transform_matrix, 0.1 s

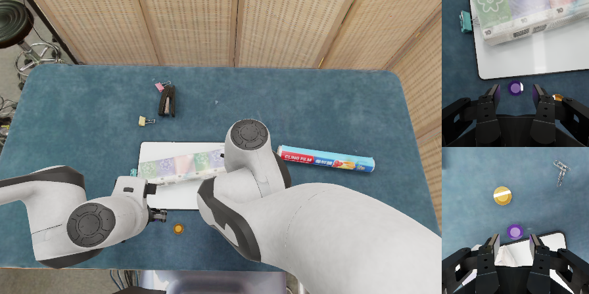R 453 -35 63, 0 0 -100, -99 14 0, 42. L 320 201 75, 19 0 -98, 2 -100 0, 44. Camera 249 -9 839, 36 5 -93, 13 -99 0
right matrix: -0.145 -0.989 0.003 0.453 -0.989 0.145 0.001 -0.035 -0.001 -0.003 -1.000 0.063; gripper: 0.042
left matrix: 0.982 0.024 0.185 0.320 0.024 -1.000 0.002 0.201 0.185 0.002 -0.983 0.075; gripper: 0.044

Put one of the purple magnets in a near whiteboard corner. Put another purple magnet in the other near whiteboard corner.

right matrix: -0.147 -0.989 -0.001 0.452 -0.989 0.147 0.000 -0.036 0.000 0.001 -1.000 0.064
left matrix: 0.994 0.024 0.102 0.317 0.024 -1.000 0.001 0.202 0.102 0.002 -0.995 0.061
